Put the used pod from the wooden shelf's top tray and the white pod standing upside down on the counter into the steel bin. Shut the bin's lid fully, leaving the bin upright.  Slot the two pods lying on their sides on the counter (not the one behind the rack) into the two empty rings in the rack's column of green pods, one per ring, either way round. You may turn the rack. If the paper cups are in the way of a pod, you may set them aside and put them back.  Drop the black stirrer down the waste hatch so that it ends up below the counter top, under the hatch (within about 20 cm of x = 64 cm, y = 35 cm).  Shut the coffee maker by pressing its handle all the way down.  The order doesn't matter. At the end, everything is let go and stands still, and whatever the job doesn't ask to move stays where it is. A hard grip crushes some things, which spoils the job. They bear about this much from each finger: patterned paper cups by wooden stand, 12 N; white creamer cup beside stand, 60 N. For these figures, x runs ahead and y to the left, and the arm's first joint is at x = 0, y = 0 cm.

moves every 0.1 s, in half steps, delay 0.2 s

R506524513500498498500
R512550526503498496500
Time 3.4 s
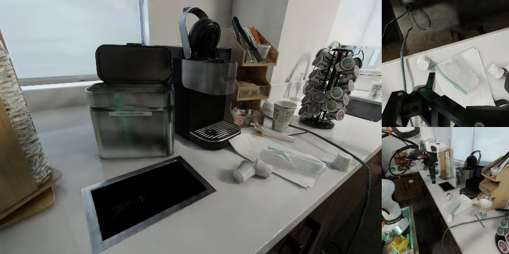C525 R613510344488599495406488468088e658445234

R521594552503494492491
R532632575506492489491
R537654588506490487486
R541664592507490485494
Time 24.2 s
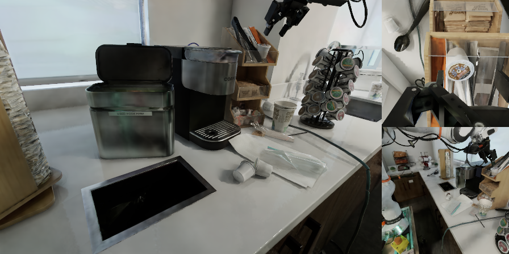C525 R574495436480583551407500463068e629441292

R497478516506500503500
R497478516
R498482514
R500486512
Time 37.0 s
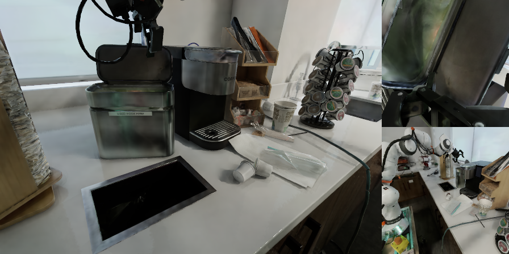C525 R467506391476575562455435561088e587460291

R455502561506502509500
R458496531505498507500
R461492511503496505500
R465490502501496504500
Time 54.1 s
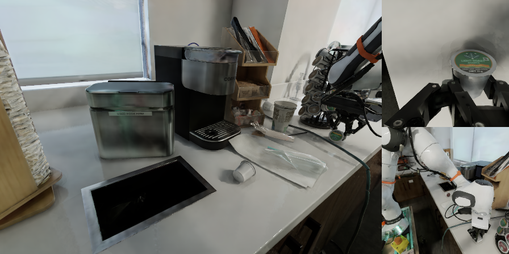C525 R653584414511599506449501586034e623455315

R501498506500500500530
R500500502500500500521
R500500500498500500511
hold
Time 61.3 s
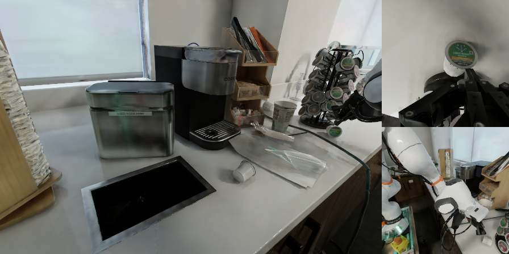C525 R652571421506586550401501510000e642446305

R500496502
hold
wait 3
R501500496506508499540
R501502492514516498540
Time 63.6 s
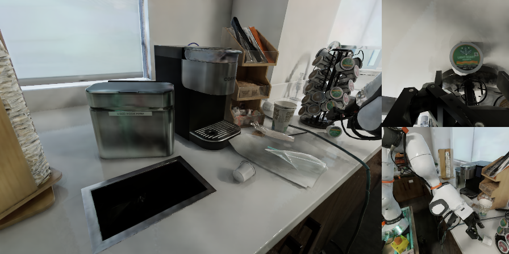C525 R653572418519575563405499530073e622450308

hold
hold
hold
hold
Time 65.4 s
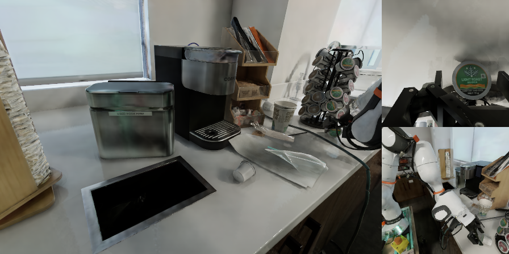C525 R654582421520575563404501529073e621457317

R497506508
R499506506500500502460
R499504504500500500460
R502502502500500500460
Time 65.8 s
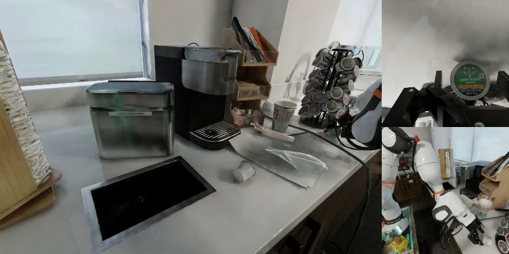C525 R653582421519576563404500529071e621457317

R500500502500500500460
R500500500500500500460
R500500498500500500460
R500500498500500500460
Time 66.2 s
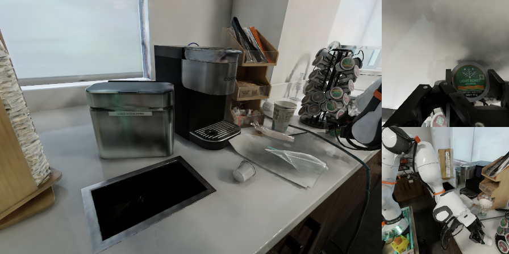C525 R653583422519575563404500529050e621457318

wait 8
R500484498
R500468498
R500450500489492502490
R494432499481486505490
R492430501470482507490
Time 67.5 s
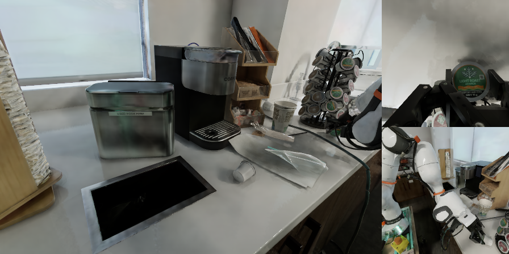C525 R654582422519575563404500529050e622457317

R498428502474484508490
R499432504477484506490
R500440502479484502490
R490460508480484500490
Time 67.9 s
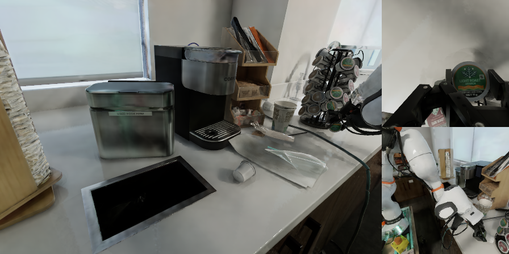C525 R653575423511583555402499522050e635450311

R483474517482486501490
R483486515486490500490
R484492509490494500490
R489496502492496501490
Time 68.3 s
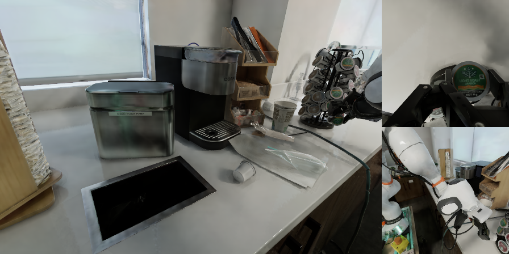C525 R653570425508586550401499516050e643447306

R492500499494496501490
R494500497494498499490
R494500497494498499490
R494498499
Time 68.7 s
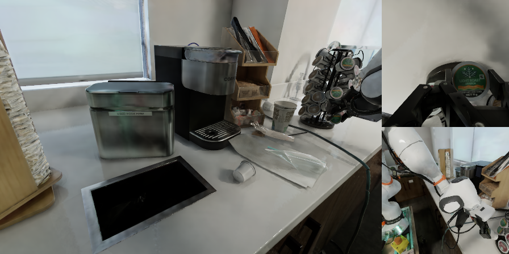C525 R652570426507587548401500515050e643447306

R494496501
R494496501
R496498499
hold
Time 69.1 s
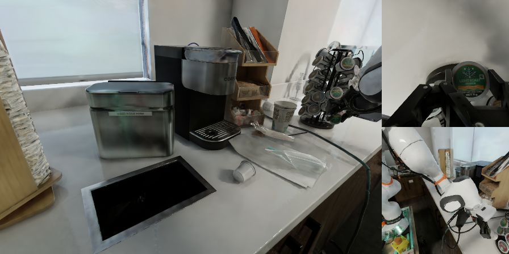C525 R652570426507588547401500514050e643447306

hold
R503498496
R503498496
R503498496
R503498496
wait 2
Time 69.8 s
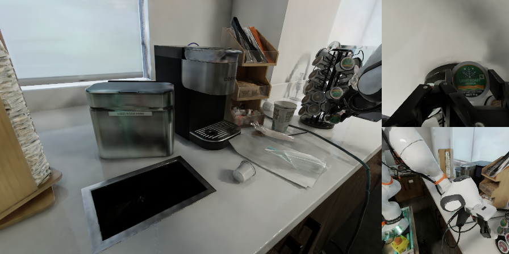C525 R651570426507588546401500514050e643447306

hold
hold
hold
hold
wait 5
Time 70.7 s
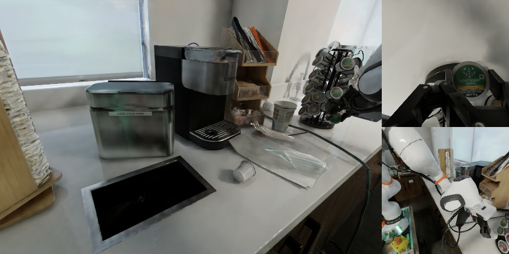C525 R651569426507588546401500514050e643447306

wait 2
R501502506502498500490
R503504509506498501490
R502506513508498499490
R503506517510496500490
R503508517508496499490
R502508514506496499490
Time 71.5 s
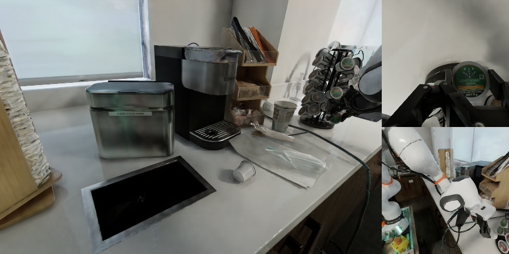C525 R652569426507588547401500514050e643447306

R502510514504496499490
R502510514504496499490
R503512519
R502512525
R503514529
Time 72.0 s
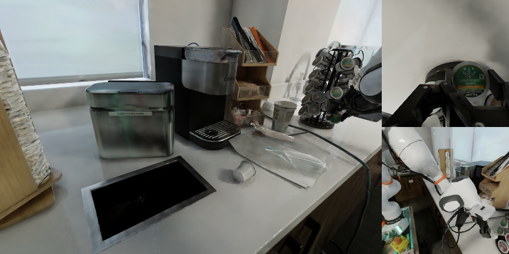C525 R652569426507587548401500514050e643447306

R504514533
R504510533
R506510536
R506512538
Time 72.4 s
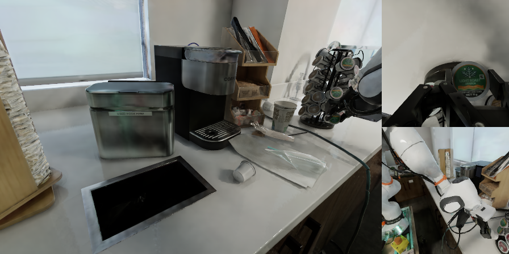C525 R652570427506587549401500513050e643448307

R506512536
R506514538
R506514538
R506514536
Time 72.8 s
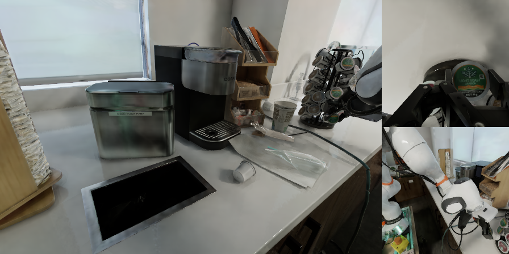C525 R652571429507587549401500513050e643449309

R506514536
R506514536
R506514536
R506514536
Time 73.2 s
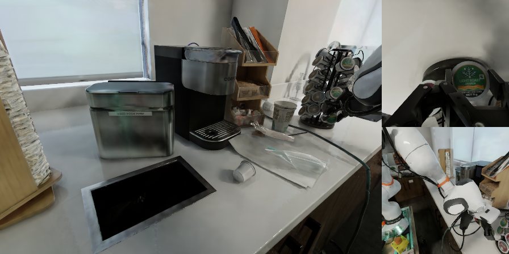C525 R652572431507587549401500513050e643450311

R506514534
R507512532
R505510527
R506508523
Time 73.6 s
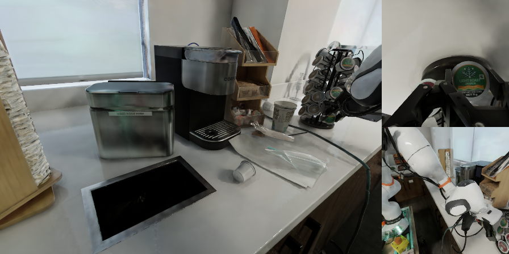C525 R652573434507587549401500513050e643451313

R504508521
R505508519
R505506519
R503506517
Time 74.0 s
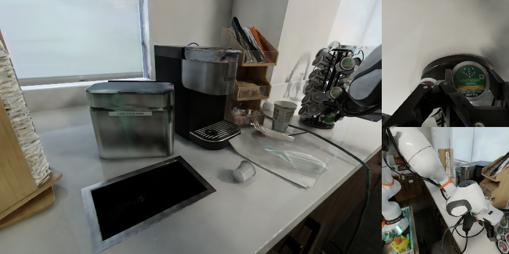C525 R652573435507587550401500513050e644452314

R502506513
R499504508
R495500503
R500500500
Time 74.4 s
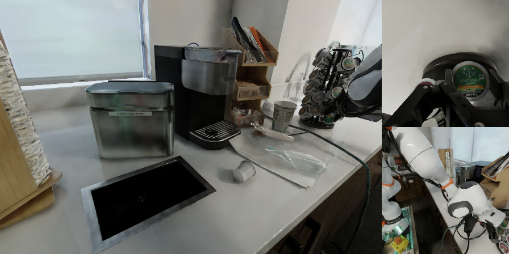C525 R654574436507587550401501513050e644453315

hold
hold
hold
hold
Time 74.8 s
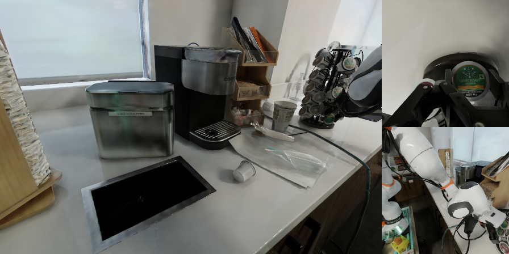C525 R654574437507587550401500512050e645453315

R498500500500500500514
R498500500500500500511
R498500500500500500511
R500500500500500500505
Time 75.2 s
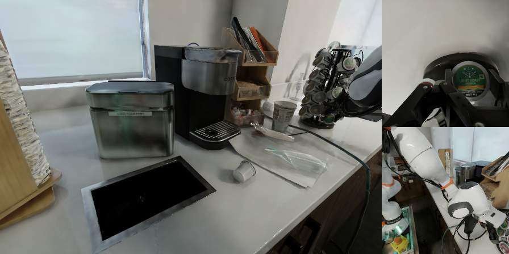C525 R654574437506587550401500512055e645453315

hold
hold
hold
hold
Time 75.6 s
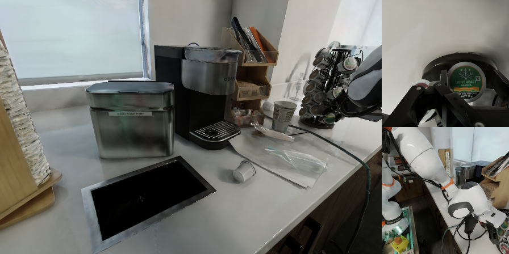C525 R654574437506587550401500512061e644453315

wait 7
R500490478
R495482457
R482462432493516505500
R469446409486530508500
R451432408477552516500
R437426410470566521500
R432438427467576525492
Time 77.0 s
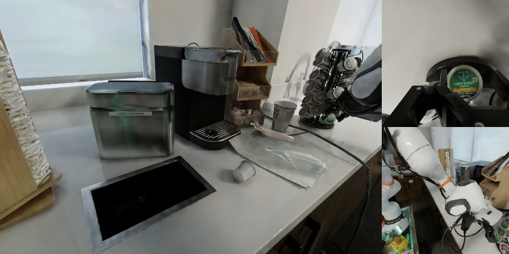C525 R652570430509589546403498523061e642449310

R435456444465580526492
R440484471465582526482
R442506494465584526489
R443524512463584524478
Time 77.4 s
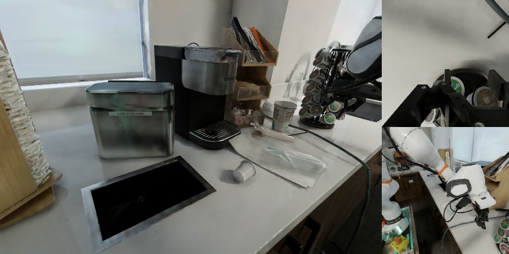C525 R642563422510595530415493552052e637445302

R441536524462584522488
R445558533466572518484
R451576538473558514495
R467580535481538507500
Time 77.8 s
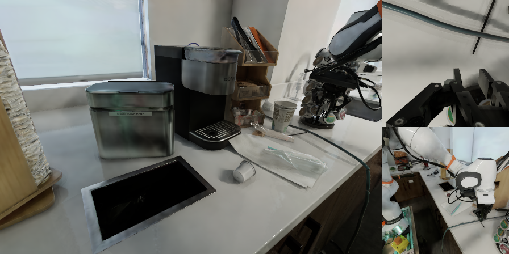C525 R633564422504599510443494582029e634448308

R479576529487524502500
R489548518490514498500
R492524509494510499500
R495504505496508497500
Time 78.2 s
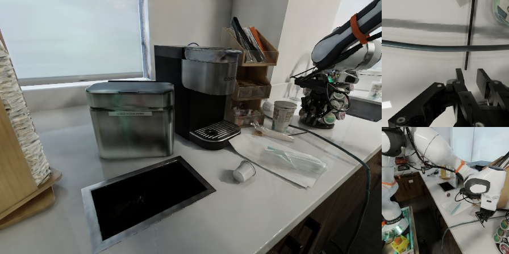C525 R628575426500600502458498591024e632455318

R496496501496506499500
R496494499496506497500
R496496497496506499500
R499498496496506497500
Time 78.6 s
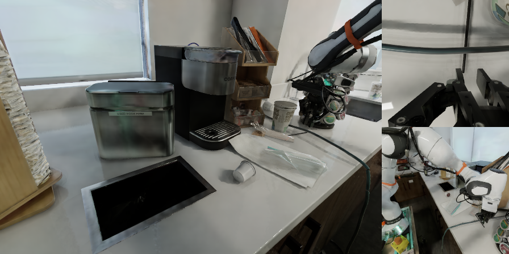C525 R627577427500600502459498591024e631457320

R501500496
hold
hold
hold
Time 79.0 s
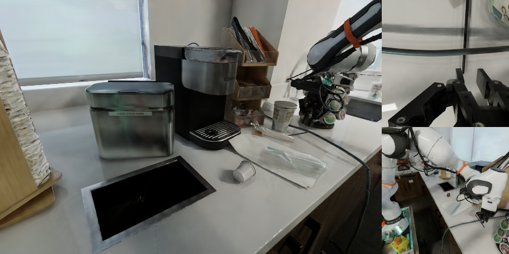C525 R627576427500600501462499592024e631457320

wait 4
R502512500
R502522500498498500500
R502534500
R500540502
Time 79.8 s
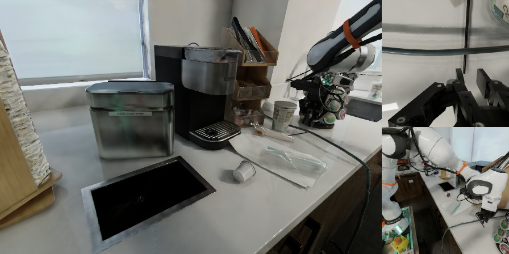C525 R627577427501600500462501593024e631458321

R499542504
R499542508
R498536510
R498532512506498503500
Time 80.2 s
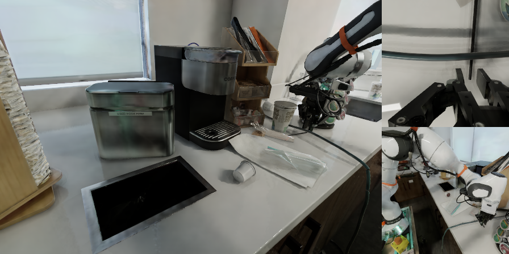C525 R628583426501600497462503592024e630460323

R498522512506498503500
R496512511506498503500
R496510510506498503500
R496510510506498503500
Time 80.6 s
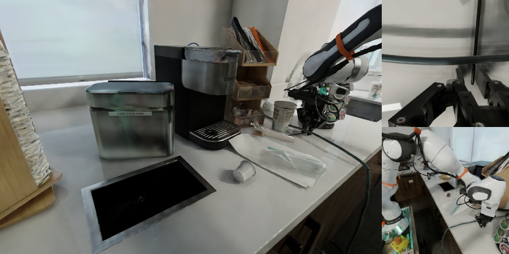C525 R628586426502600497462503592024e630462324

R496510510506498503500
R496510510506498503500
R497510506504498503475
R496510501504498503475
R496510497502500502478
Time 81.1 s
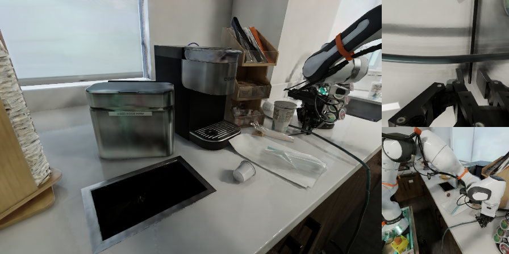C525 R628586427502600499462502592023e630462324

R497510491500500502488
R497508491
R499508492
R499508492
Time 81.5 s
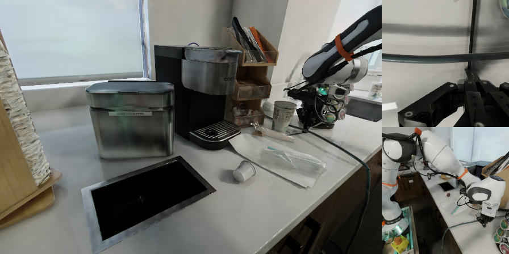C525 R628586428501600500461500592002e630462324

R497508491
R497508491
R499508492
R499508492
R497508491
R499508492
R499508492
R497508491
R499508492
R499508492
R497508491
R499508492
R498500489
R496492489497500504498
R494482489
R492474486
R496472477497490504498
R498468465497482504498
R503470450498470502498
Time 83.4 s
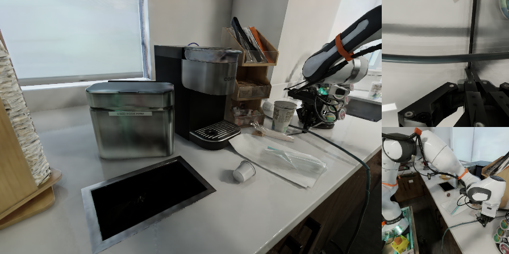C525 R627586428501600500460500592002e630462324

R509470437498460502498
R520470432500450500498
R530470432505442497498
R540472434507434495498
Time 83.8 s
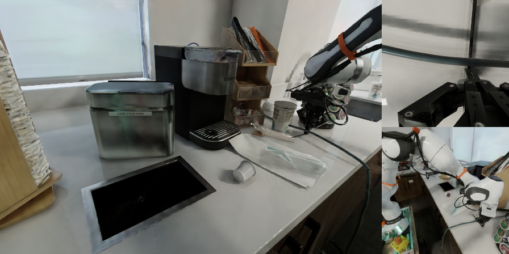C525 R628586424500600499448501585002e631460322

R546472435507430495498
R548472435507428495498
R550472436507428493498
R560472448509432494498
